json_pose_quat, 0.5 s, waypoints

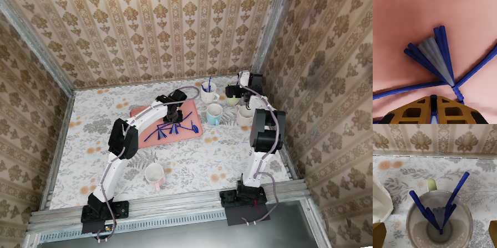R 523 -374 142, 81 12 -58, 12 -99 -3, 92. L 423 -25 41, 30 -5 -95, -12 -99 2, 3. Camera -192 -49 961, 54 -4 -84, -10 -100 -2
{"right": {"position": [0.523, -0.374, 0.142], "rotation": [0.042, -0.887, -0.046, -0.457], "gripper": 0.092}, "left": {"position": [0.423, -0.025, 0.041], "rotation": [0.018, 0.986, -0.057, 0.154], "gripper": 0.003}}

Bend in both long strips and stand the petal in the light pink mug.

{"right": {"position": [0.471, -0.321, 0.183], "rotation": [0.096, -0.838, -0.144, -0.517], "gripper": 0.093}, "left": {"position": [0.401, -0.015, 0.088], "rotation": [0.098, 0.989, 0.020, 0.107], "gripper": 0.000}}
